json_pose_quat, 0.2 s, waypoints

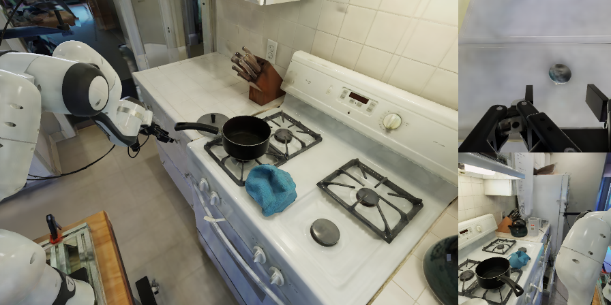R 488 540 -90, 65 0 -76, -3 100 -3, 60. Camera 277 -335 634, 39 60 -70, 84 -54 0
{"arm": {"position": [0.488, 0.540, -0.090], "rotation": [0.347, -0.018, 0.938, -0.007], "gripper": 0.060}}

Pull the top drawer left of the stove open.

{"arm": {"position": [0.510, 0.548, -0.124], "rotation": [0.339, -0.019, 0.940, 0.006]}}
